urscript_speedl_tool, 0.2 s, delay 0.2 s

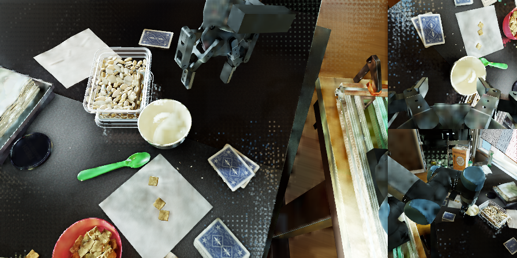R 24 382 299, -23 93 -29, -85 -34 -40, 74. Camera 553, 0 89 46, 100 0 0

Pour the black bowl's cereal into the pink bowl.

speedl(in_tool([-0.002, 0.001, -0.001, 0.00, 0.00, 0.00]), a=5)
rq_move(0)
